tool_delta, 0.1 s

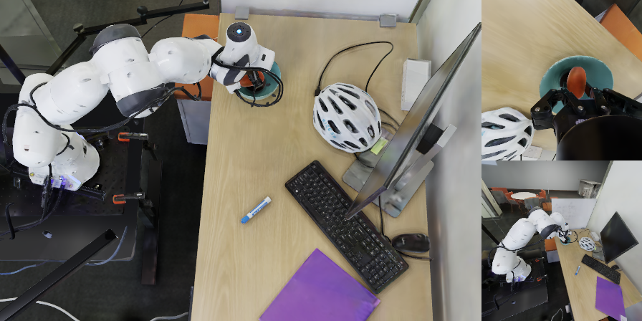R 41 1563 873, 13 99 11, -45 -4 89, 46. Camera 1619, 0 94 34, 100 0 0

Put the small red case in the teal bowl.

R492499517502497500460
